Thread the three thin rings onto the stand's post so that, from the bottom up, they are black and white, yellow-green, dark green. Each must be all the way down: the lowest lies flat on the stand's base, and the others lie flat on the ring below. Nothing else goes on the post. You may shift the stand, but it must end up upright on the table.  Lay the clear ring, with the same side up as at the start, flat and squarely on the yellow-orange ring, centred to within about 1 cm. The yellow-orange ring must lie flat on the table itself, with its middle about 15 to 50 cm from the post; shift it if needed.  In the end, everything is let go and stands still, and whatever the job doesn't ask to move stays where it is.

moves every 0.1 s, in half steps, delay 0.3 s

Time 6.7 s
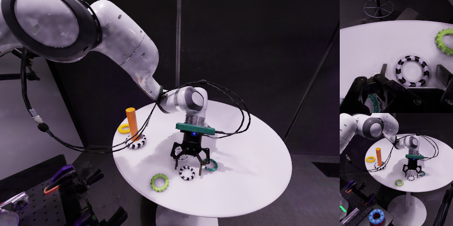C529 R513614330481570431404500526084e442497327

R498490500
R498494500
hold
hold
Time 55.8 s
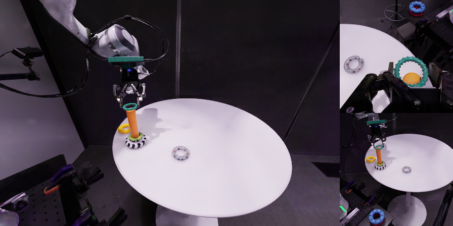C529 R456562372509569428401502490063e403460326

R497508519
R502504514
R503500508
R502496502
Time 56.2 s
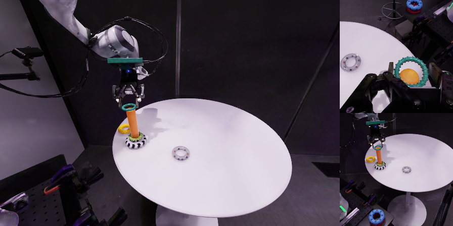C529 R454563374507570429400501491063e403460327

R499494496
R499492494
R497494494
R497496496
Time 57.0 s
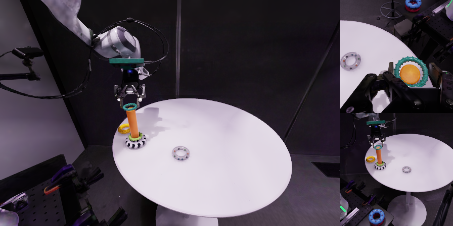C529 R454564375505570429400500493063e405462328

R500502498
R500504498
R500510498
R500516498
R500522498
R500528498
R500532500
R500534500
R502544502
R503552504
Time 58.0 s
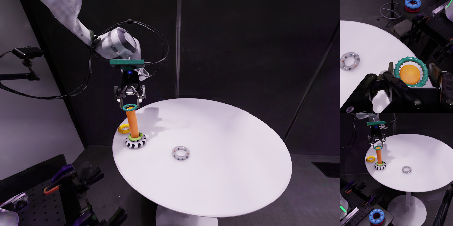C529 R454565375505570428400500493063e405462329

R503570504
R503582504
R503598504
R504606501
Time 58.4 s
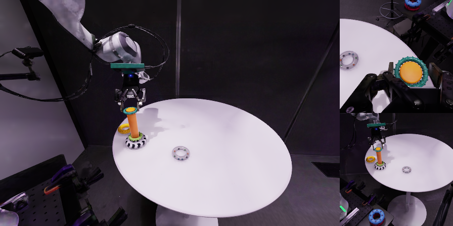C529 R454569375505569428400500493063e406464330

R504586501
R504580499
R506570501
R506564501
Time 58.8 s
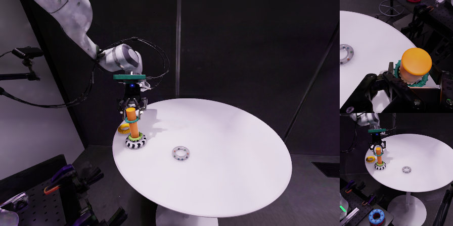C529 R453581375504570428400499494063e408468334

R506558501
R508546501
R508540501
R508534501
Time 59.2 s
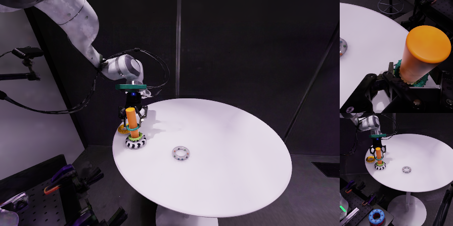C529 R453591375503570428400499494063e410472337

R508532501504496497490
R510530501504496497490
R510532501504496497490
R510528501
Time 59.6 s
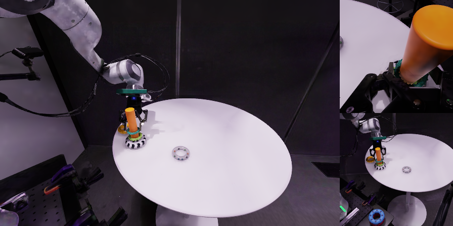C529 R453596375503570428400499494063e411474338

R508526501
R508524501
R508520501501496496490
R508516501501496496490
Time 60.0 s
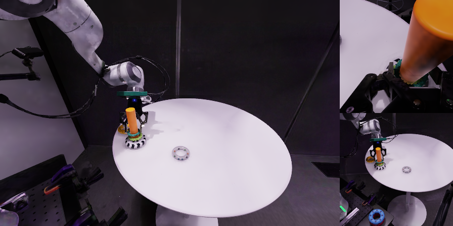C529 R453598375503570429400498494063e411475339

R508514501501496496490
R510514503501496496490
R510512503501496496490
R508512501501496496490
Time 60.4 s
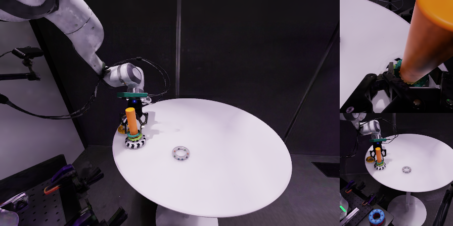C529 R453599375503570429400498494063e412476339

R510508499
R510502497
R508500497
R506500497
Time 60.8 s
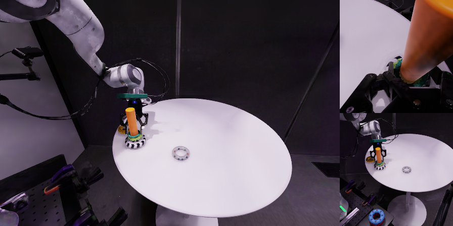C529 R453601376503571429400499494063e412476339

R503500495
R502500498
hold
hold
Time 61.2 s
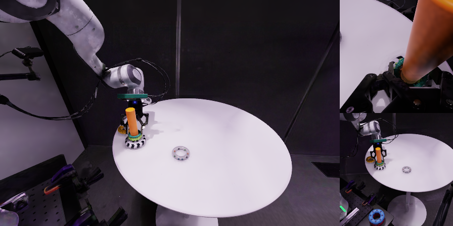C529 R454601376505571429400500493063e412477339

hold
hold
hold
hold
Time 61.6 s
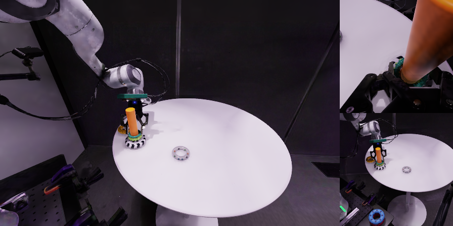C529 R454601376505570429400500493063e411477340

hold
R502500498500500500520
R500500498500500500520
R500500498500500500520
R498498498500500500514
R495482519
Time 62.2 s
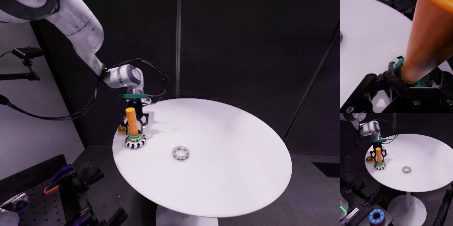C529 R454601376506571429400500493066e411477340

R494470539
R489458564510508497500
R482448584519514491500
R477450574519516493500
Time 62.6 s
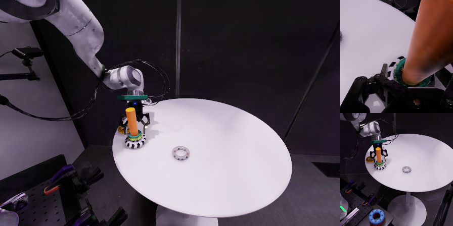C529 R454602375506571430400501492083e411476340

R462454574527522494500
R451460576533528493500
R438466572539532492500
R428470561543534492500
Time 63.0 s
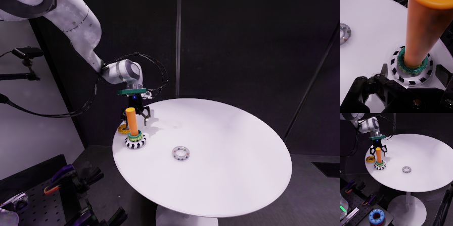C529 R455597385509576435400508496083e410475339

R420474548544536494500
R417476539544538496500
R418480530544538498500
R417482528542538500500
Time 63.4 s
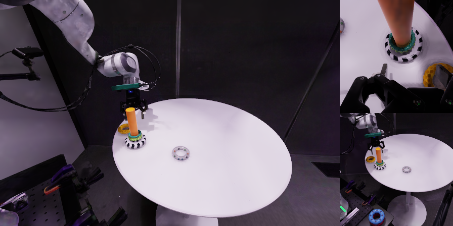C529 R450594397508587451402516511083e407470336

R417488528543540502500
R418490530543540502500
R421500530539538504500
R427506527533534505500
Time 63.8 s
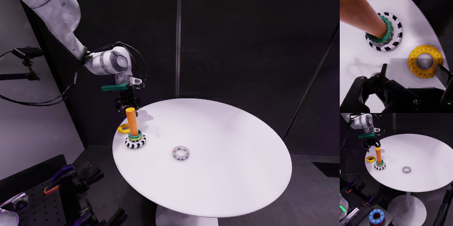C529 R440593403506596471406515532083e403462329

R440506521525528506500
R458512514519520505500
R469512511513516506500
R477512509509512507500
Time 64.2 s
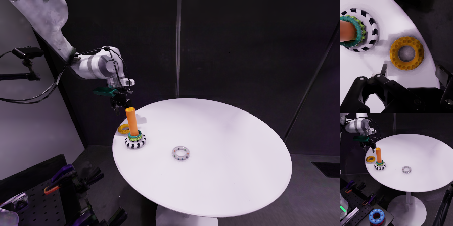C529 R431596408504599490413508549083e400458325

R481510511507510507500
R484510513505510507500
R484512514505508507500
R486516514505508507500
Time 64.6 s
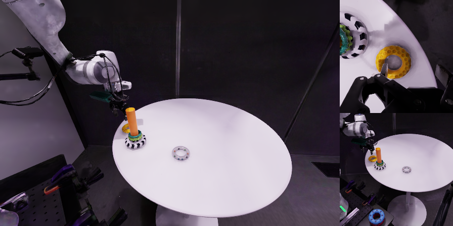C529 R428599408503600496416505554083e399457324

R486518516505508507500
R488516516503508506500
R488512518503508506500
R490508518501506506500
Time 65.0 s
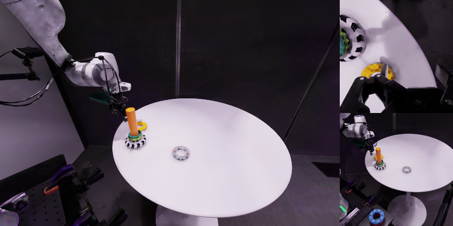C529 R427600408503600498417503556083e399457324

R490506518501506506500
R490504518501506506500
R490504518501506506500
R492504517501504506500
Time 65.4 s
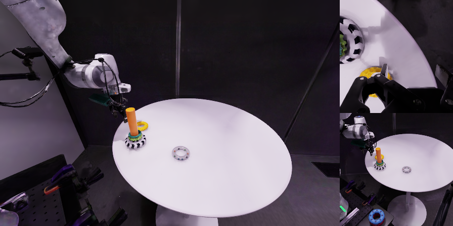C529 R427601408503600499418503557083e399458325

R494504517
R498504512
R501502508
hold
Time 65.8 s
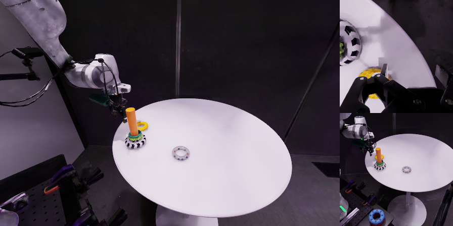C529 R426602409501600500419501559083e399458325

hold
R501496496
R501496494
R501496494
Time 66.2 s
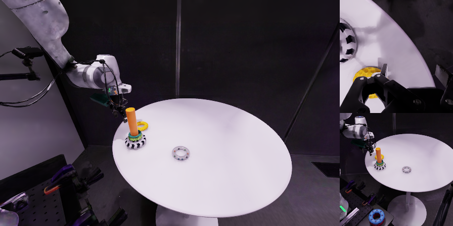C529 R426603411500600500420500559083e400459326

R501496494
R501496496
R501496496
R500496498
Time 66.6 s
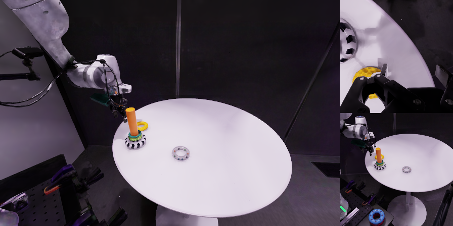C529 R426603410500600500419500559083e400459327

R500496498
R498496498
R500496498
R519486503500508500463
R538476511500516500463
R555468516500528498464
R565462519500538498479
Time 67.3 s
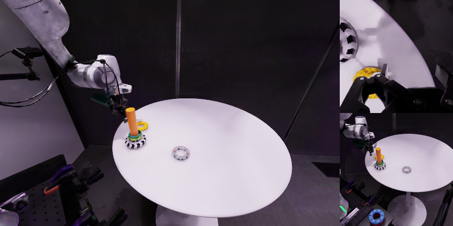C529 R426603410500600499419500559083e400459326

R568468520500546498494
R568474520500550498500
R566482521500550498500
R566492523500548498500
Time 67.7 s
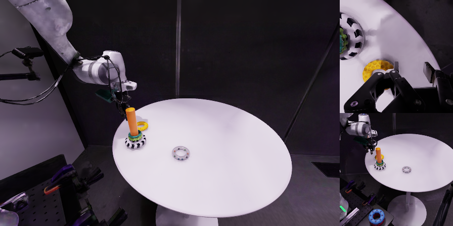C529 R433598412499600500427499568046e402459326

R547502519498534498500
R545518520498530498500
R542530522498526498500
R537534521498522498500
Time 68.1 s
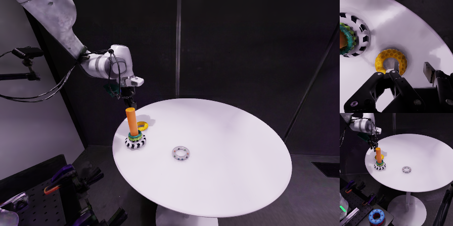C529 R442593414499600500444499583046e403460326

R531540518498518498500
R522540513498514498500
R516540512498510498500
R514538510499510496500
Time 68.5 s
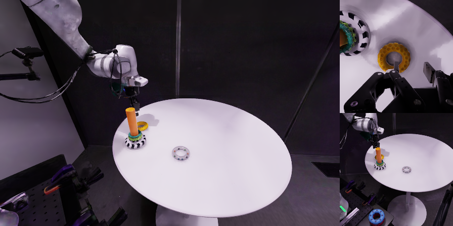C529 R447594416499600500453499588046e404461327

R516536510499508496500
R516536512501508496500
R518534514501508496500
R516530514501508496500
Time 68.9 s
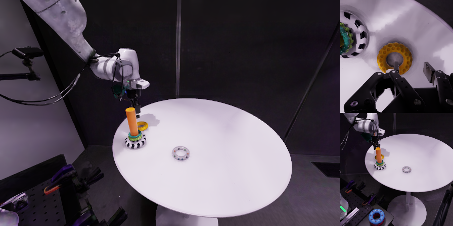C529 R448597416498600499456500590046e405464330

R516524514503508495500
R516520514503506495500
R516518514503506493500
R516518512503506493500
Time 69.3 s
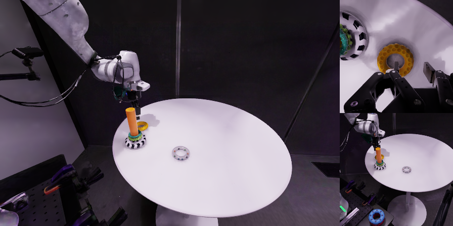C529 R448600416497600498457500590046e406465331

R516518512501506494500
R512516510501504496500
R507512509
R503506506
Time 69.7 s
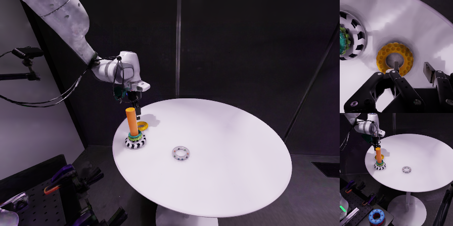C529 R449600417498600499458500591046e406465331

hold
hold
R500496498
R502496498
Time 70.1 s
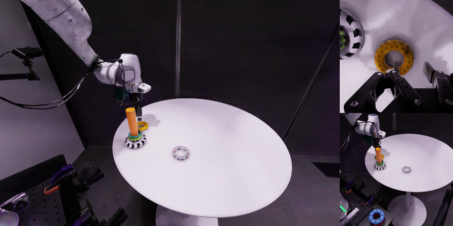C529 R450603418499600500459500591046e407467333

R501496496
R501498496
R499498496
R499498496
R499498496
R499498496
R499516496
R499530496
R501542496
R502540498
R502540500
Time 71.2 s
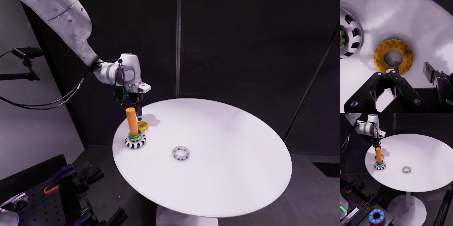C529 R450603418500600500459500591046e407467333

R504536501
R504532501
R505530503
R505528503
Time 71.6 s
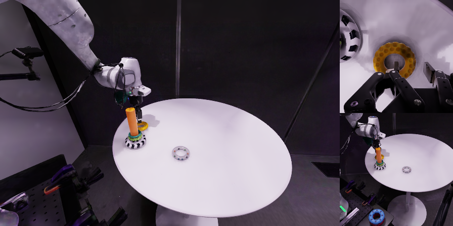C529 R450607417499600499459500591046e407469335

R507528505
R507528505
R507524505
R507518507
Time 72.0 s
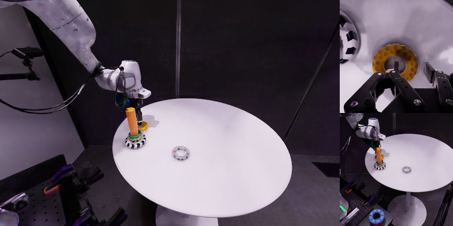C529 R449610417499600499459500591046e408470336

R507514507
R507510507
R507510507
R507510507
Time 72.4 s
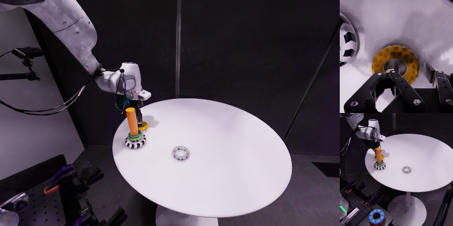C529 R449612417499600499459500591046e408471337

R507510505
R505508505
R504504501
hold
hold
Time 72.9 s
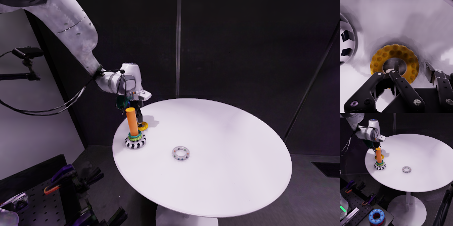C529 R450613417500600500459500591046e409472337

hold
hold
hold
R498498500
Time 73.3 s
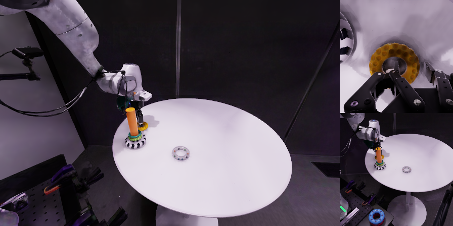C529 R450614418500600500459500591046e409473338

R498498500
R498498500
R498498498
R498498500
R498498498500500500460
R498498500500500500460
R498496500500500500460
R498496498500500500470
R498496498500500500476
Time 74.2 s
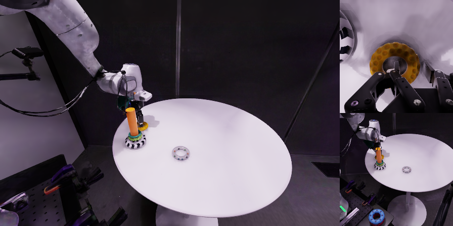C529 R451614418500600500459500591037e409473338

R498496498500500500476
R498480498500500500476
R500464498
R511436492
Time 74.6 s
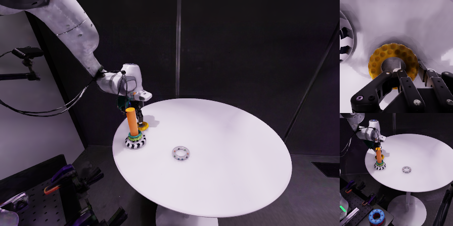C529 R451614418500600500459500591025e409472337

R522412485
R546416471
R565428462
R565450462
R571472461
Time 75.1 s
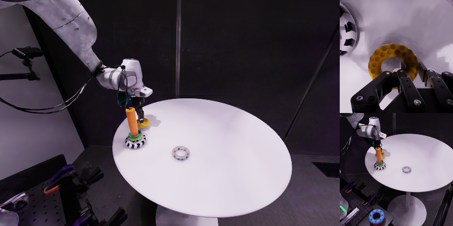C529 R453606419501600501459499591025e409470335

R575488463
R580494464
R586500463
R588508465
